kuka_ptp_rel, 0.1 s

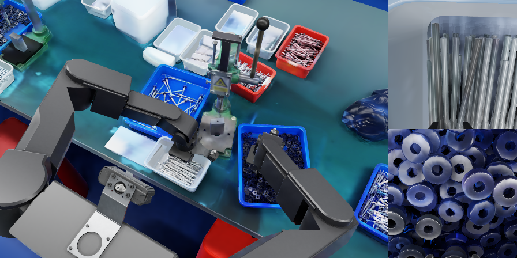R joints -66 24 94 -72 -90 -41 64, 505 -142 41, 1 1 -100, 14 -99 0, 22. L joints 73 -25 -107 84 67 -19 -64, 419 84 58, 0 0 -100, -100 -6 0, 14. Camera -81 -236 1137, 47 27 -84, 50 -86 0

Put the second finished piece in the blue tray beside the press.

R: GRIP(21.6)
L: PTP_REL {A1 -0.09, A2 0.12, A3 -0.04, A4 -0.08, A5 -0.06, A6 0.13, A7 -0.06}
L: GRIP(13.4)
